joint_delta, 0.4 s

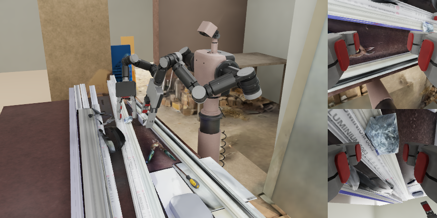R joints -37 80 -117 68 52 -95 -33, 525 -263 80, 12 46 -88, -86 48 14, 95. L joints -154 -105 128 -75 -44 105 -60, 479 75 193, 13 -41 -90, -6 -91 40, 106. Camera 946 1678 866, -32 -88 -34, -94 34 0

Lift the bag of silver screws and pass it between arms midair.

R494501499504498502500464 L501502500499500502500499
